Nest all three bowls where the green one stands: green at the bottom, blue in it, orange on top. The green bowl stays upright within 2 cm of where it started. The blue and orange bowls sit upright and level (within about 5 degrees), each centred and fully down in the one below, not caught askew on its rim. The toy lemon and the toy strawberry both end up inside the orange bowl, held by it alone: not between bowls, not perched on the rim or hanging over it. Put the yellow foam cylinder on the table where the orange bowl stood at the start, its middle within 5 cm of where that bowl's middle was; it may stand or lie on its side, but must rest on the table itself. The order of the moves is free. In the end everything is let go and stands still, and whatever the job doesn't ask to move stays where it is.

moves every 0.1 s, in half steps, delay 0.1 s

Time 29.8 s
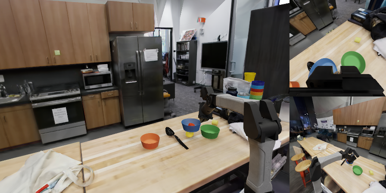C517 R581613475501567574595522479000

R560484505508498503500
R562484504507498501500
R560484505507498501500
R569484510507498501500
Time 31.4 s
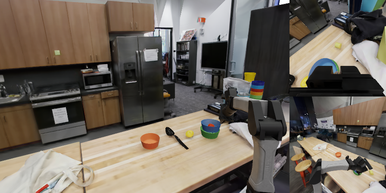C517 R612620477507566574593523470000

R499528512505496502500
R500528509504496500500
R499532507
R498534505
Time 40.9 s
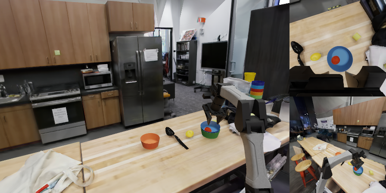C517 R597616471493588546600503509057

R504478505512508497500
R504478503510506498500
R502484504506502499500
R501496502
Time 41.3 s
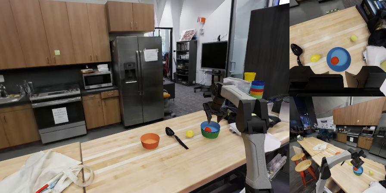C517 R598613471496586551600501506057

R500506500
R500508500
R500508500
R500506500
R500506500
R500506500
R500506500
R500506500
R500506500
R500506500
R500506500
R500506500
R500504500
R500504500
hold
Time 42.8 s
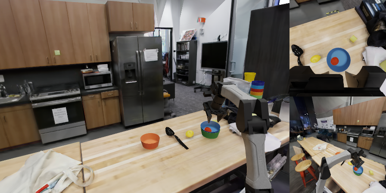C517 R598613472496586551600501506057

hold
hold
hold
R500500496
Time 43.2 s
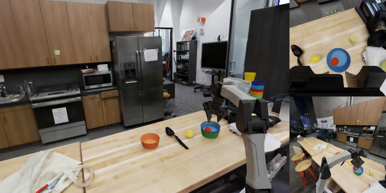C517 R598613472496586551600501506057

R500502496
hold
R506500508503504501460
R510498522506508499460
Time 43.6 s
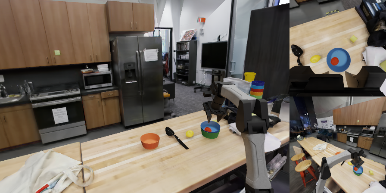C517 R598613472496586551600501506042

R519496546515514499460
R525494572522522499480
R536490596530528499500
R543484606534530497500
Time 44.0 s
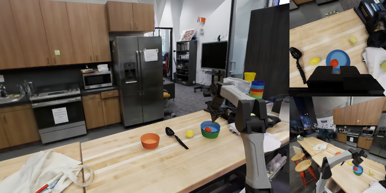C517 R599614477498584554600501501000

R537482589531526496500
R534484577530524497500
R530488568528522498500
R527490562526520499500
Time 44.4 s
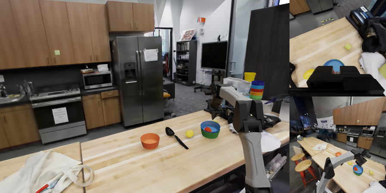C517 R602614486504580561600501492000

R525502553522516499500
R521512541517512499500
R517520532513510499500
R516524524508510498500
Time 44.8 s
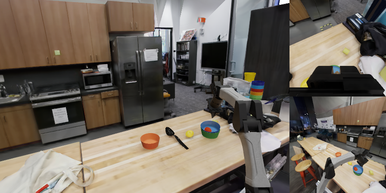C517 R604616491507575566599501488000

R515514522508508498500
R514512520510508498500
R513518518508508498500
R513524514506508499500
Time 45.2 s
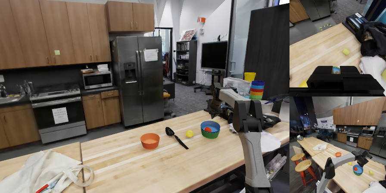C517 R604617492508575566599501487000

R513512514508506498500
R511502515508506498500
R511496515510506498500
R513494514510506498500
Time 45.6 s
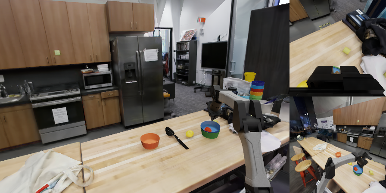C517 R604620492508575565599501487000

R513494514510506498500
R512494512508506498500
R511494508506506499500
R507490506506504499500
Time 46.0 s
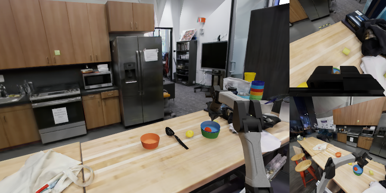C517 R605621493509574567599501485000

R504492503
R500494500
R499490498
R499490498
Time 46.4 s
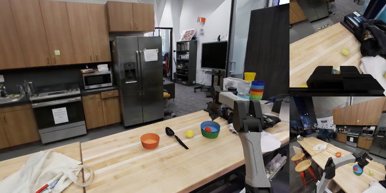C517 R606621494510573567599501484000

R499490498
R499490498
R499492498
R499490498
R499492498
R499492498
R499492498
R499496498
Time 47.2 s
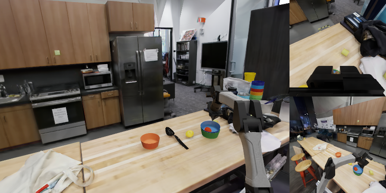C517 R606620494510573568599501484000

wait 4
R499506498
R500512500
R500516500
R500522500
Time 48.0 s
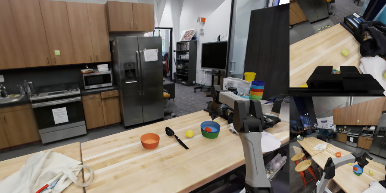C517 R606620494510573568599501484000

R502524504
R501520506
R502518508
R501520506
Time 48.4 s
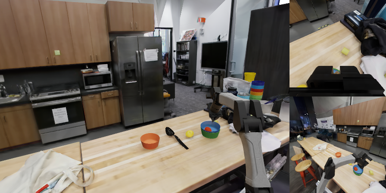C517 R606623493510573567599501484000

R501524506
R503530505
R502528504
R501526502
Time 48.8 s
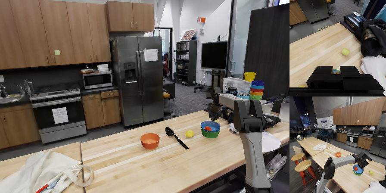C517 R606624494511572568599501484000

R501518502
R501518502
R501518502
R501518502
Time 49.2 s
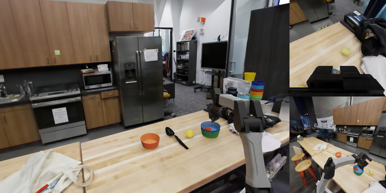C517 R606625494511572568599501484000

R501516502
R501510502
R499508503
R499508503
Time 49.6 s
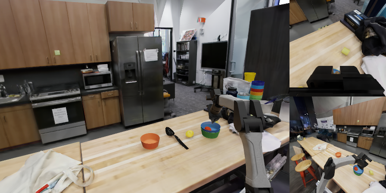C517 R606626494511572568599501484000

R501506502
R501506502
R499506503
R499506503
R498506501
R498506501
R498506501
R499506503
R499506503
R498506501
R498506501
R498506501
R501506502
R500504500
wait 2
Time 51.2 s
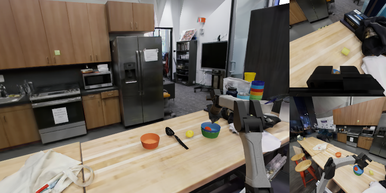C517 R606626494511572568599501484000

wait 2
R499486498
R498472496
R499448494
R498428490
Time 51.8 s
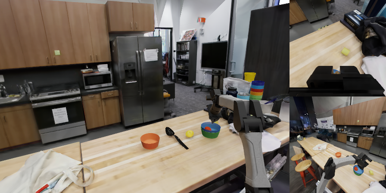C517 R606624495511572569599501484000

R489432472495504504540
R480452457493508508540
R462486427484516514540
R451494406484522518527
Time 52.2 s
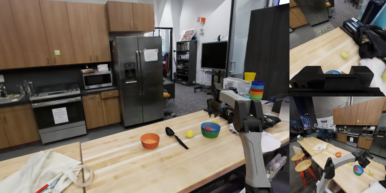C517 R606617494511571569598504481047

R452486412489520514509
R451470415493522514505
R459460426500524513500
R465466426499526512500
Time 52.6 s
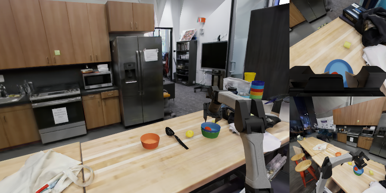C517 R598620484510577564596510473057

R472472436498522510500
R476474445499520507500
R481476449498518505500
R484476448498516505500
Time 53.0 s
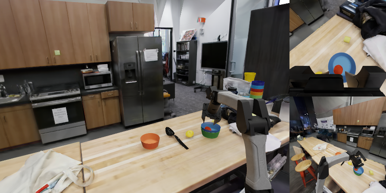C517 R594620479511578562593514465057

R486472451500512504500
R487472453499512503500
R490470460501510502500
R490472460500508500500
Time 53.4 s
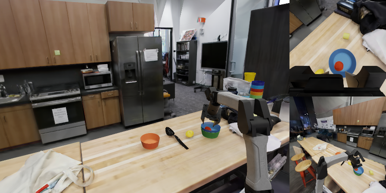C517 R592620476512579561591517461057

R489476459500508500500
R489474457498510501500
R490472460500508500500
R495472467500506500500
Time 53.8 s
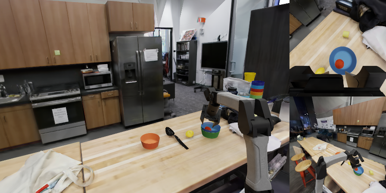C517 R590620474512579560589518459057

R499472470
R502472471
R502472471
R502472471
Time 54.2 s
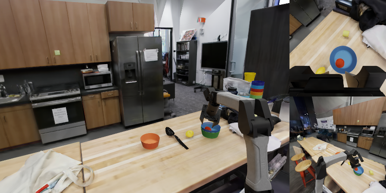C517 R590620474512580559589518458057

R500476476
R499484483
R498500492
R500510496
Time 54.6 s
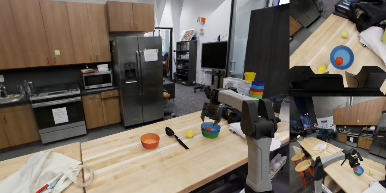C517 R590615470513578561589518457057

R500510500
R499508503
R500504504
R500504504
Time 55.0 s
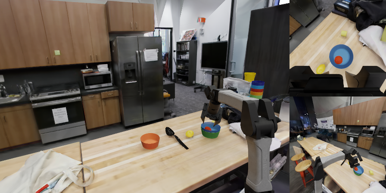C517 R590616470514579559589517457057

R500502504
R500504504
R500502504
R500502504
R500502504
R500502504
R500502504
R500502504
R500502504
R500502504
R499502503
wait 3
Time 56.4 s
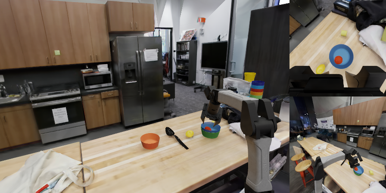C517 R590617470514580559589517457057

R505502511499504503500
R508506518497508504500
R516510530492516506500
R522510532489520510500
R527508525486522509500
R525506506488516508500
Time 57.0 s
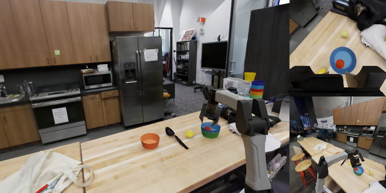C517 R591619477515582556585518451057

R518506496487514506500
R513504494487512506500
R512504501490512507500
R516506501490512507500
